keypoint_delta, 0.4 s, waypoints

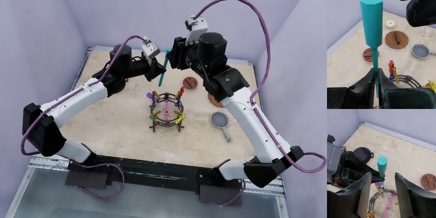R 50 450 469, -47 23 85, 88 17 44, 39. L 12 553 490, 88 17 44, 44 3 -90, 6. Camera 864, 2 88 47, 100 -2 0

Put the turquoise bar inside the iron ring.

R501499499494499497502501502 L500503499497503507502503496
